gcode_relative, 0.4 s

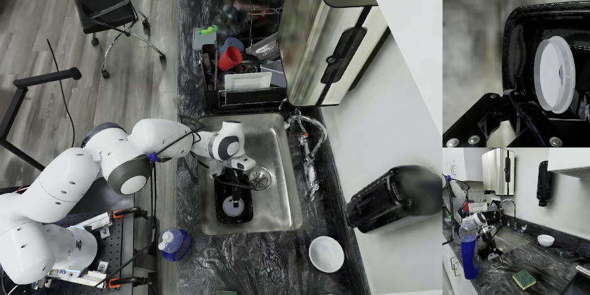R 606 135 -80, -4 -71 -71, 3 71 -71, 50. Camera 515 -189 1085, 5 45 -89, 99 -12 -1

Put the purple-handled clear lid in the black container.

G91 G1 X0.9 Y29.4 Z30.0 A0.1 B0.0 C0.2 S49.6
